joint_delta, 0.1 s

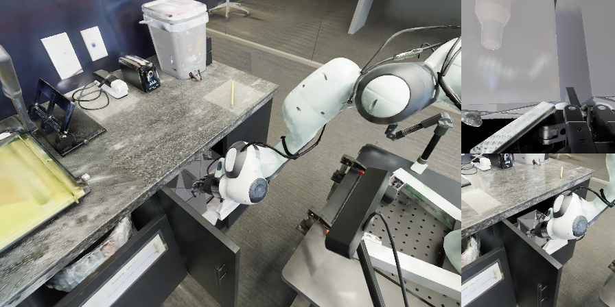R joints -2 80 23 -72 -150 149 137, 756 210 156, 80 0 -60, 1 100 2, 4. Camera 278 548 909, 46 -52 -72, -74 -67 0

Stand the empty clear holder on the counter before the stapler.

R463393506324471491541496
